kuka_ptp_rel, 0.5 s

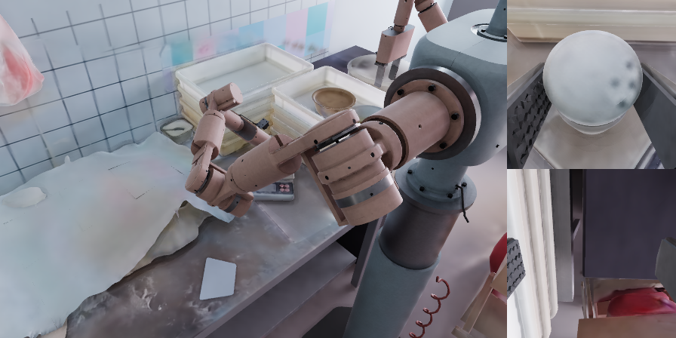R joints -41 58 78 -100 49 138 22, 428 -407 252, 1 1 -100, 4 -100 -1, 82. L joints -132 -80 143 -74 -71 64 50, 514 74 137, 0 -70 -71, -100 -1 0, 49. Camera -238 761 898, 59 -48 -65, -63 -77 0

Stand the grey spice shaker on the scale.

L: PTP_REL {A1 0.80, A2 -0.42, A3 -0.03, A4 -0.54, A5 0.98, A6 -0.14, A7 -0.77}
L: GRIP(5.7)
